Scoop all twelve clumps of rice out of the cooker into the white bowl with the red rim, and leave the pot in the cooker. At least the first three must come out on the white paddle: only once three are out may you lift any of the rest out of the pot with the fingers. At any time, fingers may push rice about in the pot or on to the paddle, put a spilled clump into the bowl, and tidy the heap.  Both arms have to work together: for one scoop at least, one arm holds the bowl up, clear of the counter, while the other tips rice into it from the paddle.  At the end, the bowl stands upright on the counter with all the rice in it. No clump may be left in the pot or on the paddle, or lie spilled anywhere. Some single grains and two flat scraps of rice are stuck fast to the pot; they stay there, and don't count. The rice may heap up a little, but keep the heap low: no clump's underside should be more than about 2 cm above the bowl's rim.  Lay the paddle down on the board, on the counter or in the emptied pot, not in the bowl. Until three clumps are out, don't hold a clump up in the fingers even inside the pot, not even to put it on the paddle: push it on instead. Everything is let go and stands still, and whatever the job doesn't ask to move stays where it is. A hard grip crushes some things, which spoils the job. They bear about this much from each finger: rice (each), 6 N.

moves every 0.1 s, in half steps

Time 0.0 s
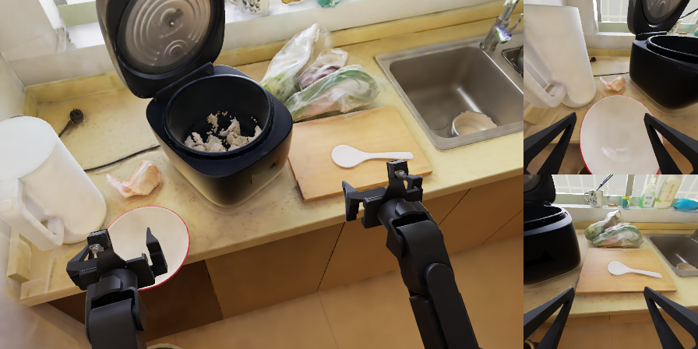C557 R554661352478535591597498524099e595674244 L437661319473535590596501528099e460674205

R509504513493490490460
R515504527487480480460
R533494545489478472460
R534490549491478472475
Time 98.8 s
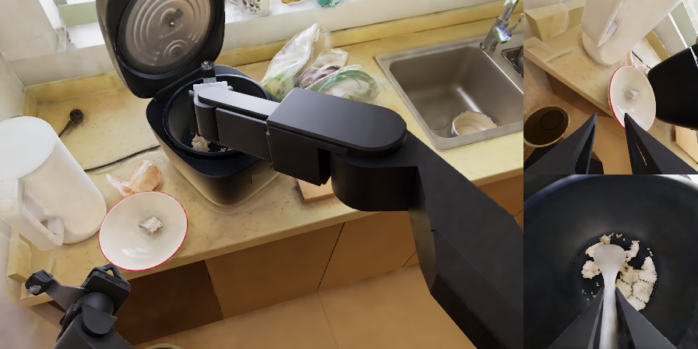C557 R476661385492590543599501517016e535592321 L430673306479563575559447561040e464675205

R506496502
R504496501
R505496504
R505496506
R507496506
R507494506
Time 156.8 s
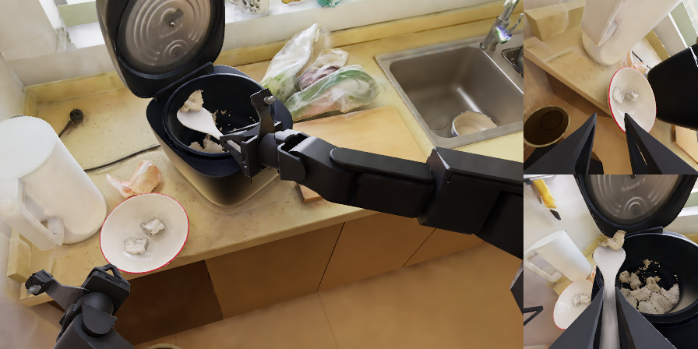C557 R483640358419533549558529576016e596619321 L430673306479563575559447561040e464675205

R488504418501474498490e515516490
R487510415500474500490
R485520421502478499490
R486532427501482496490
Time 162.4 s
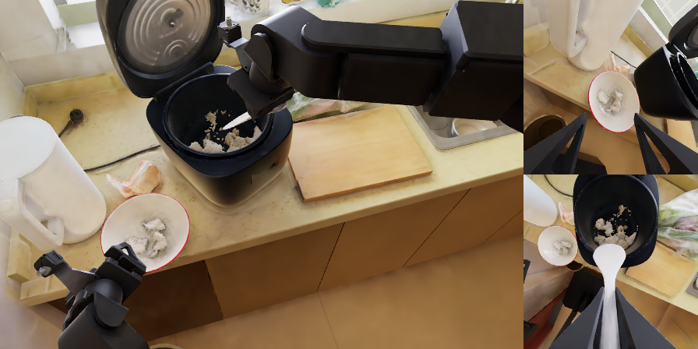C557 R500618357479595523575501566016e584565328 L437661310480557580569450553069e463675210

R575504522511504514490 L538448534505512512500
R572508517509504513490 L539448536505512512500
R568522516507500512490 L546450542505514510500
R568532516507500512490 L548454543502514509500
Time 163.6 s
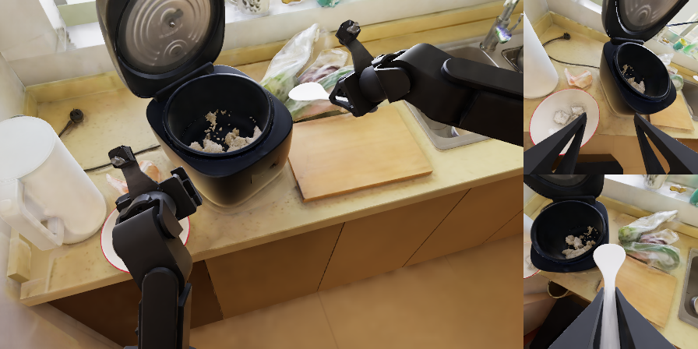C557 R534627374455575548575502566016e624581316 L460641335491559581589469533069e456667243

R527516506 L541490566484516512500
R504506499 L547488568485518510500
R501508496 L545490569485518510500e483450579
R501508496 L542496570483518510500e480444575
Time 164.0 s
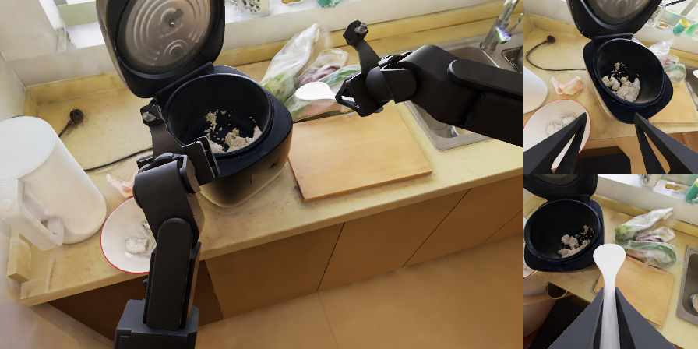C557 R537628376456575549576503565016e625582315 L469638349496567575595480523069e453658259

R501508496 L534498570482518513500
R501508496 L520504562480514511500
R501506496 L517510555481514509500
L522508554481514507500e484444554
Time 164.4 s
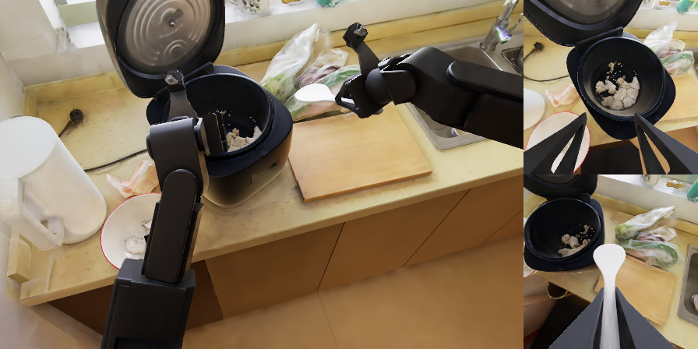C557 R537629375456575548576503565016e626583315 L471637359497574568598489516069e450650269

L526506553481514507500e486438554
L509504534489508509500
L500512527488504507500
L504516528486508506500
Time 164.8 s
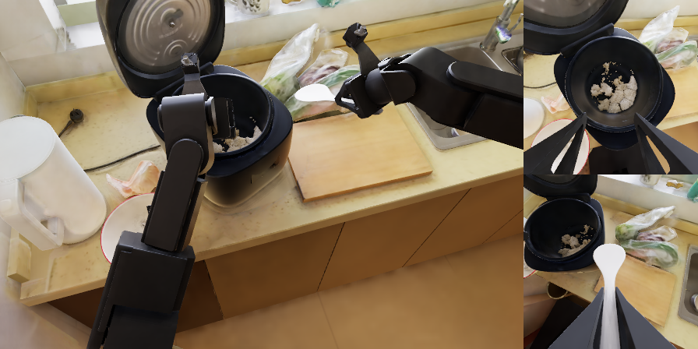C557 R537629375456575548576503565016e626583315 L475637367499579561599494509069e449641277

L505512535486508506500e482448532
L505498524493504504500e480454525
L495504517493502510500
L485510515492502506500
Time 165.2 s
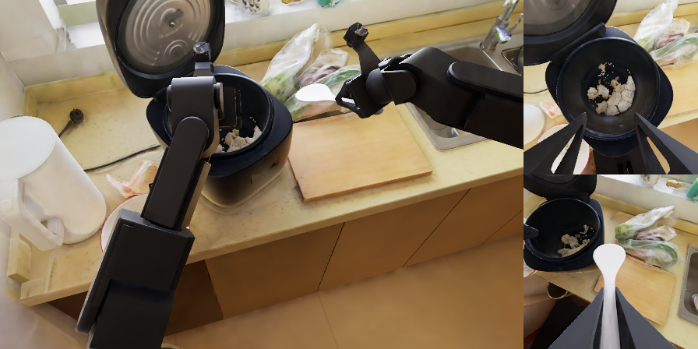C557 R538629375456575548576503565016e626583315 L477638372501583555600497504069e447633282

L487514515491502504500
L493504517494502505500e481462515
L497504518494504505500e480458517
L485504516495502511500
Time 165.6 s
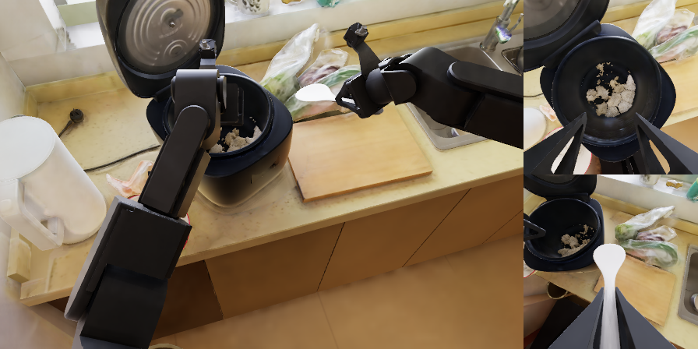C557 R538629375456575549576503565016e626583315 L478639375501585552600499500069e445628285

L486508513493500504500
L490506507
L495502503e491486504
Le491488502
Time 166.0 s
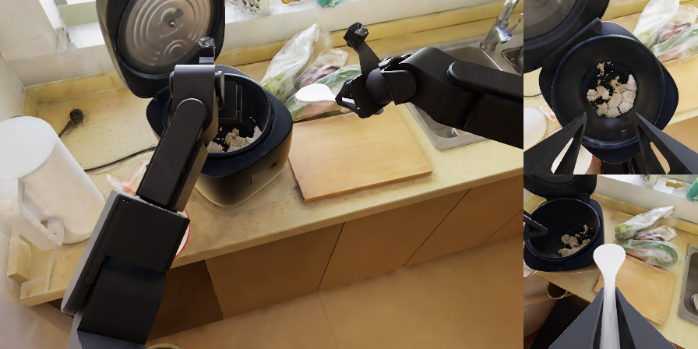C557 R538629376456575549576503565016e626583315 L478640376501587550600499500069e445626286

L491500502
L487500502
L491500502
L494500500
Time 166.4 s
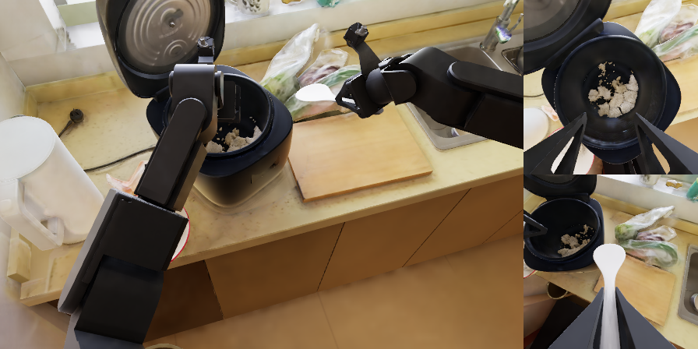C557 R538629376456575549576503565016e626583315 L477640376500587550600500500069e444625286

hold
hold
hold
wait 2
L498518508497486495487
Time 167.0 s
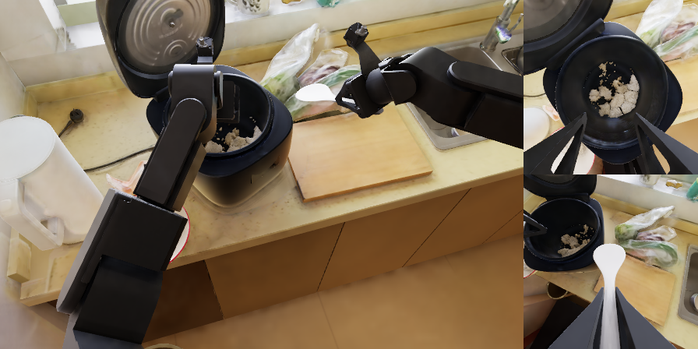C557 R538629376456575549576503565016e626583315 L476640376500587550600500500069e444625286

L494538513494472492487
L500554515490468491492
L520556516491470489500
L520558516491470487500e544490521
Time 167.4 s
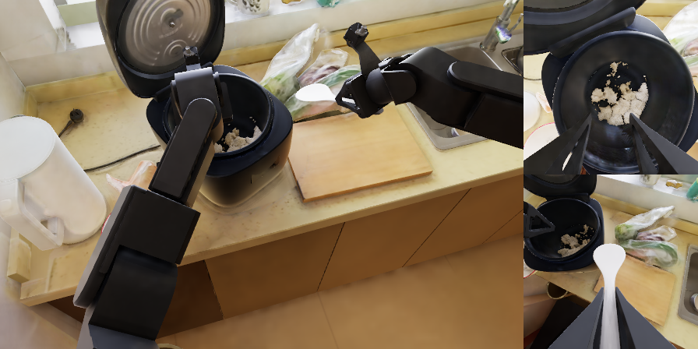C557 R538629376456575549576503565016e626583315 L472649379493589546596494527055e450625288

L515564515489468486500e541486522
L504566514489472495500
L519562512492478493500
L525558507492484491500
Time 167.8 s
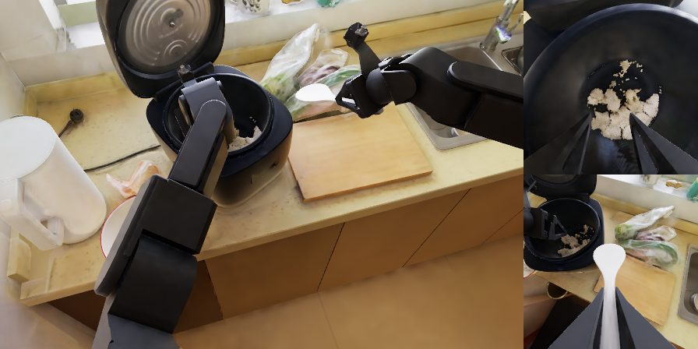C557 R538629376456575549576503565016e626583315 L471661382488591540589492545055e456624291

L522550504494490492500
L518538501495492494500
L523530500495496494500
L529532500496498493500
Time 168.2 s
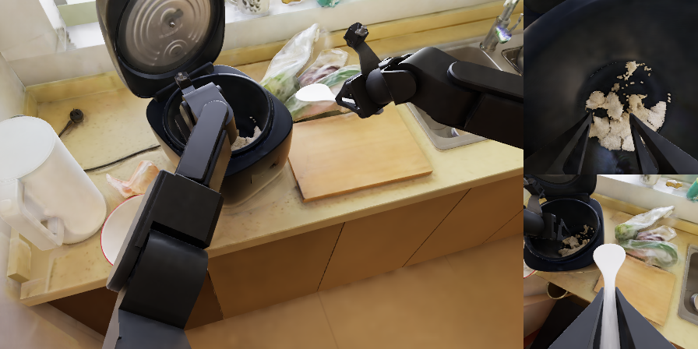C557 R538629376456575549576503565016e626583315 L469666384486591538586491551055e459623292

L530532496495498494500
L529530494495500494500e515496504
L526530495495500494500e511494505
L509526496
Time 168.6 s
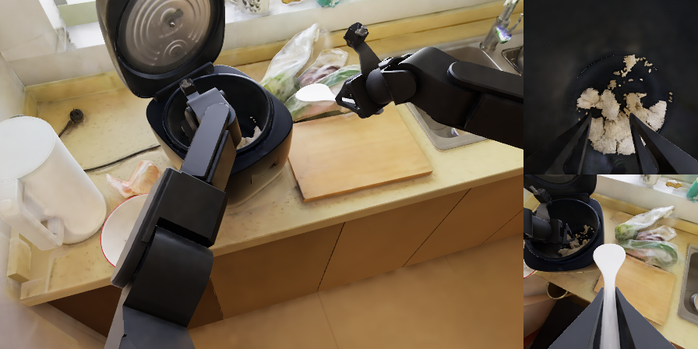C557 R538629376456575549576503565016e626583315 L472670384489592537585489552055e461622293

L510526495496498499500
L512522493
L516516494
L518514495
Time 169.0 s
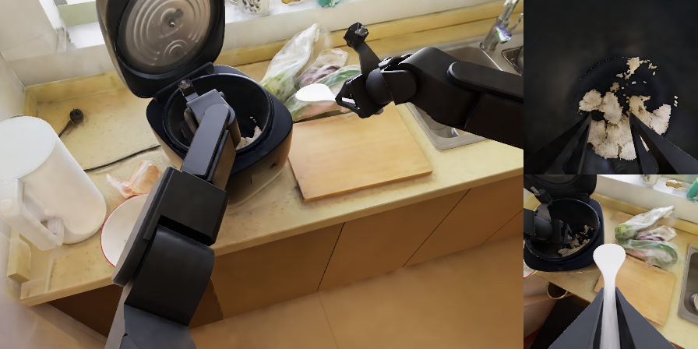C557 R538629376456575549576503565016e626583315 L471671384488592537584490553055e461621294

L519514493
L519512493
L518512495
L518512495
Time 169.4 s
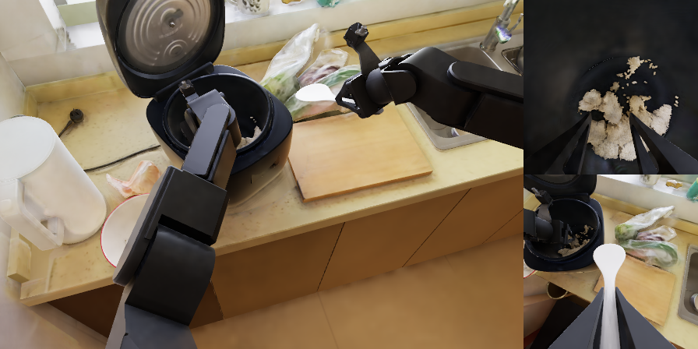C557 R538629376456575549576503565016e626583315 L471671384488592537584490553055e462621294

L516510494
L511506497
L506502500
L504502499
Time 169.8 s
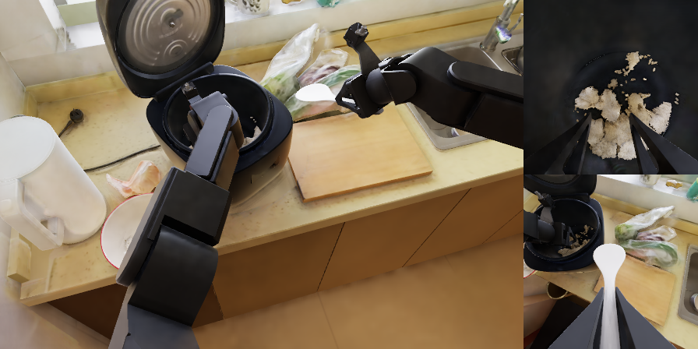C557 R538629376456575549576503565016e626583315 L473672384488593536584490553055e463622294

L504502499
hold
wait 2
L502504501496502499500
L504512501490504497500
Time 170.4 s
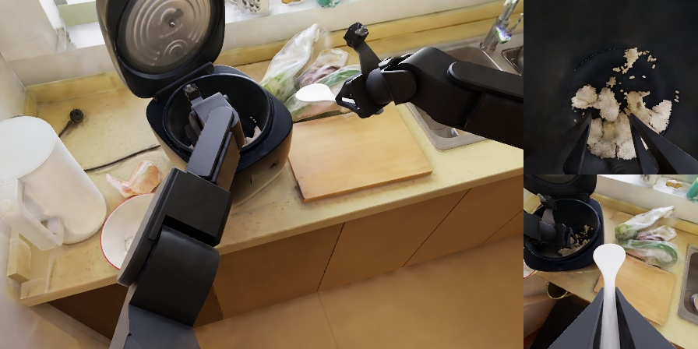C557 R538629376456575549576503565016e626583315 L474674383491593534585490551055e463622294

L498508501490502499500
L487496502
L486486506
L488486507
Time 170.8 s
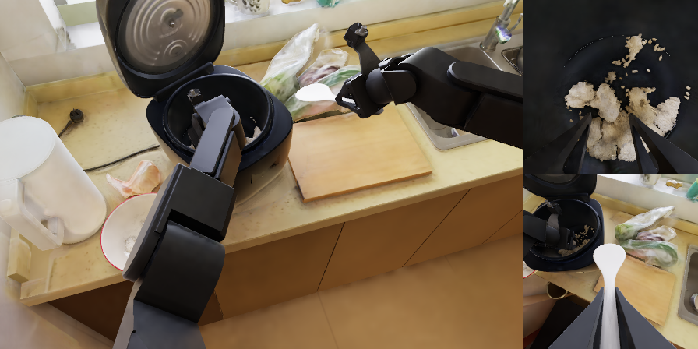C557 R538629376456575549576503565016e626583315 L475676382492595530586491551055e465620295

L488486507
L488486507
L488486507
L488490505
L493496502
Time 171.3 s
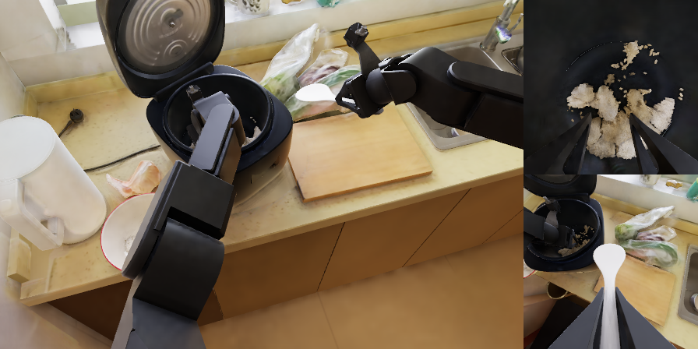C557 R538629376456575549576503565016e626583315 L475675383491595531586491551055e465619295

L496500501
L496500501
hold
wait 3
L498506499
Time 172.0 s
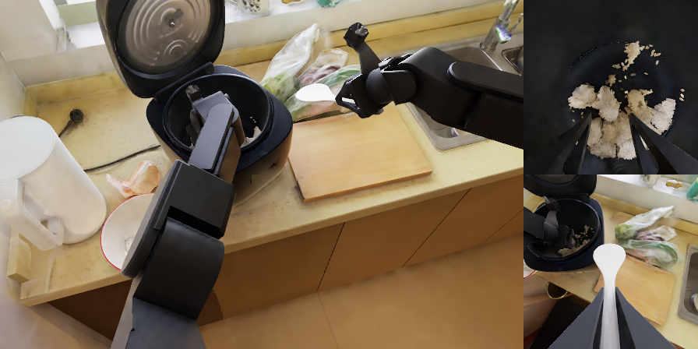C557 R538629376456575549576503565016e626583315 L474675383491595531585491551055e465619295

L498512499
L499514498
L503518497
L505520497
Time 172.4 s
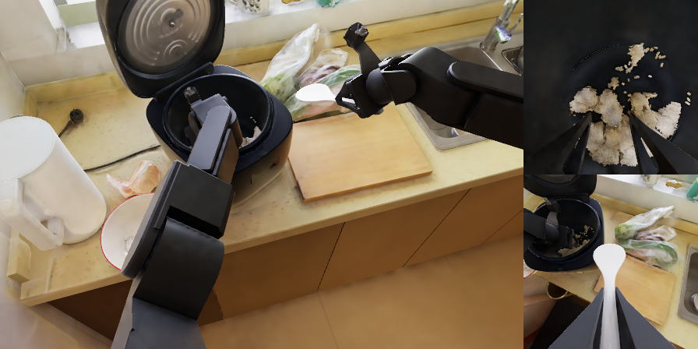C557 R538629376456575549576503565016e626583315 L472677383490594532585492551055e465619295

L506518495
L511518497
L511520497
L514518494
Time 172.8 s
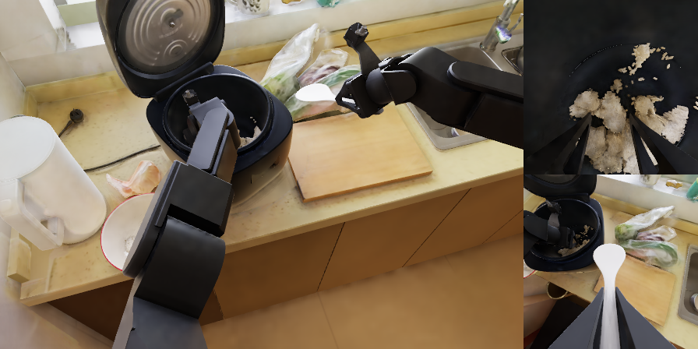C557 R538629376456575549576503565016e626583315 L472678384490594532585492551055e465619295

L500500500500500500500
L500500500
hold
L504502499
L509498505501510502495
L512496510503518505495
